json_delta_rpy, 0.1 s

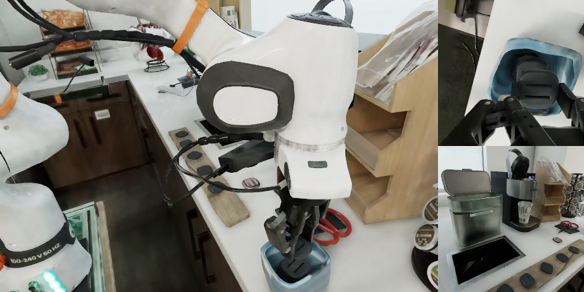R 425 -303 100, -1 0 -100, 97 26 -1, 43. Camera 206 -551 478, 32 81 -49, 91 -42 -9

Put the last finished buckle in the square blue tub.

{"arm": {"position": {"x": -0.1, "y": -0.5, "z": -3.7}, "grip": 0.03}}
